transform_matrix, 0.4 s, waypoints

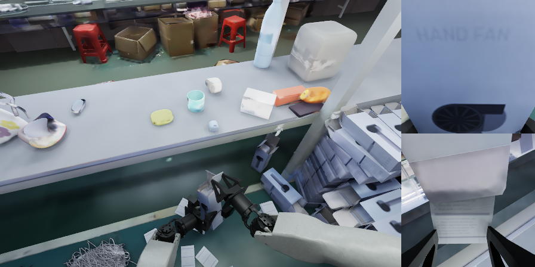R 508 -6 327, 79 61 -3, -57 75 34, 52. L 463 26 150, 58 -74 -34, -64 -67 37, 67. Base. Head 0 49. Camera 158 60 990, 66 0 -75, 0 -100 0
right matrix: -0.226 -0.565 0.793 0.508 0.254 0.752 0.608 -0.006 -0.940 0.339 -0.026 0.327; gripper: 0.052
left matrix: 0.505 -0.644 0.575 0.463 -0.005 -0.669 -0.744 0.026 0.863 0.372 -0.341 0.150; gripper: 0.067
base: 0.000 0.000 0.000
head: 0.000 0.850

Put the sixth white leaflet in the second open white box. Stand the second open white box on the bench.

right matrix: -0.245 -0.570 0.784 0.508 0.234 0.750 0.618 -0.007 -0.941 0.335 -0.050 0.317; gripper: 0.049
left matrix: 0.504 -0.643 0.576 0.463 -0.004 -0.669 -0.743 0.026 0.863 0.373 -0.340 0.150; gripper: 0.064
